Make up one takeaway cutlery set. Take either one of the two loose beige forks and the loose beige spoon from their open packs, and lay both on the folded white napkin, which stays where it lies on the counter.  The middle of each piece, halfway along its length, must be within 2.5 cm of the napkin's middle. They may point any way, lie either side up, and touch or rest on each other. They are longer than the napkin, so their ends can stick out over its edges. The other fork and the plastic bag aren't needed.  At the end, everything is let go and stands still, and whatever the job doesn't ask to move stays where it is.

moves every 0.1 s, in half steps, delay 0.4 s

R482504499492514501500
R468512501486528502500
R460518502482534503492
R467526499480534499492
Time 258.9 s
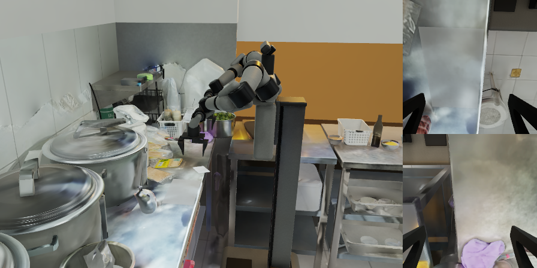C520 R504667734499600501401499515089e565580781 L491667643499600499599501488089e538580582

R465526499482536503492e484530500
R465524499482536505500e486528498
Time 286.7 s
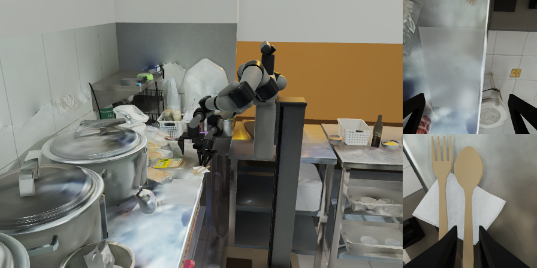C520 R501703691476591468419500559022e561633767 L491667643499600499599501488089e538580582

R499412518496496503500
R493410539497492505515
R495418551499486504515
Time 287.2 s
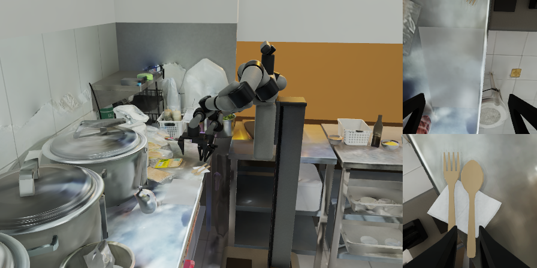C520 R502693690475590464419501558022e561630770 L491667643499600499599501488089e538580582

R499476522498494500505e501434520
R504494512e495460507
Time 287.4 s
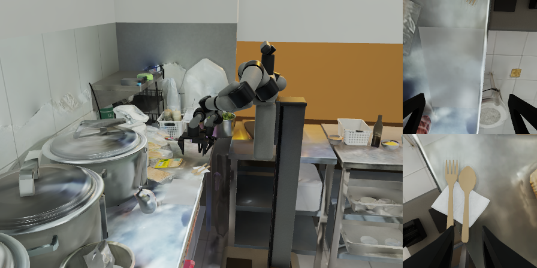C520 R501686692474589462417500556029e561625773 L491667643499600499599501488089e538580582

R499498504
R494498503
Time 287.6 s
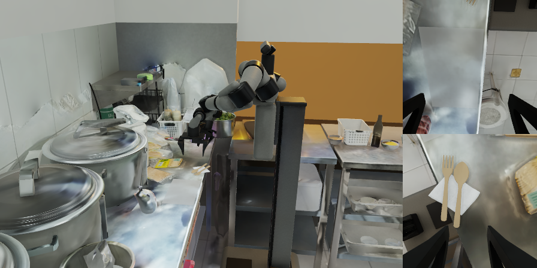C520 R500678699475588460414499552042e563614778 L491667643499600499599501488089e538580582

hold
hold
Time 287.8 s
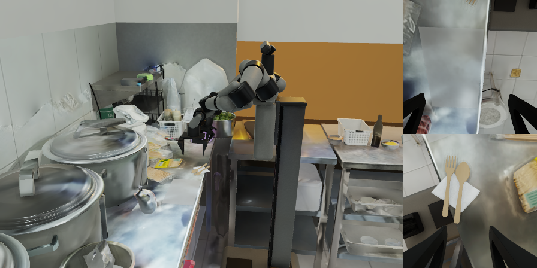C520 R501676700477588459413500549044e563609780 L491667643499600499599501488089e538580582

hold
hold
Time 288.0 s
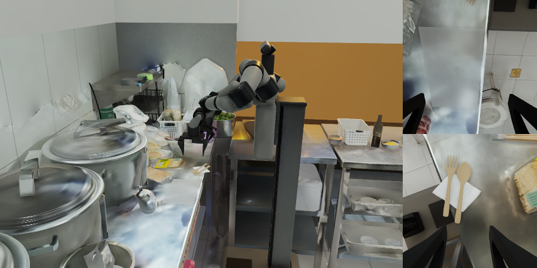C520 R501676700477588459413500549044e563608780 L491667643499600499599501488089e538580582

hold
hold
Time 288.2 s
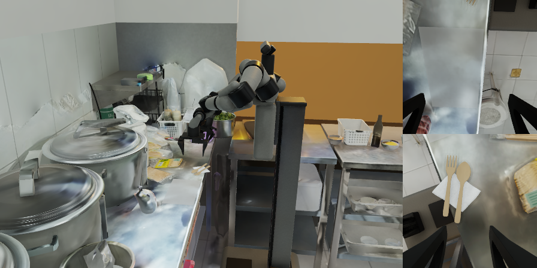C520 R501676700477588459413500549044e563608780 L491667643499600499599501488089e538580582

hold
hold
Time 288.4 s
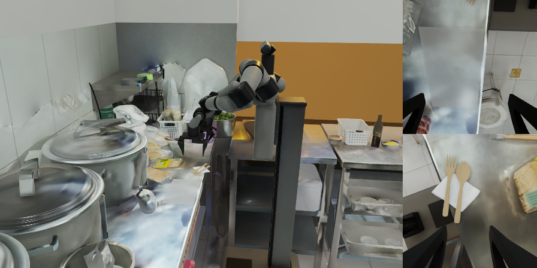C520 R501676700476588459413500549044e563608780 L491667643499600499599501488089e538580582

hold
hold
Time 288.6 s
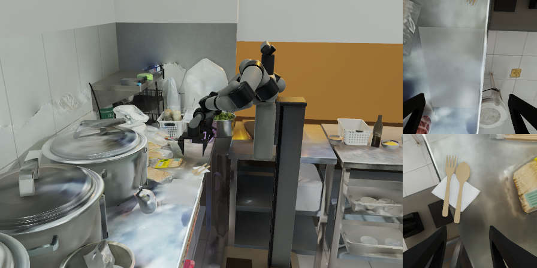C520 R501676700476588459413500550044e563608780 L491667643499600499599501488089e538580582

hold
hold
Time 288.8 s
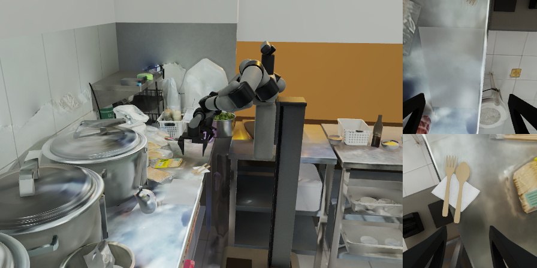C520 R501676700476588459413500550044e563608780 L491667643499600499599501488089e538580582

hold
hold
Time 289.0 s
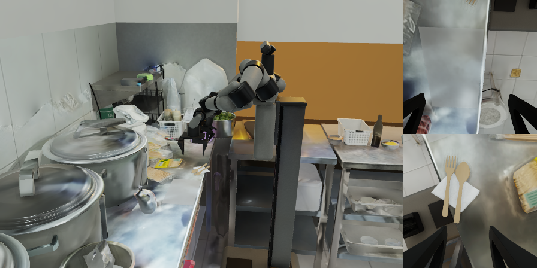C520 R501676700476588459413500550044e563608780 L491667643499600499599501488089e538580582

done
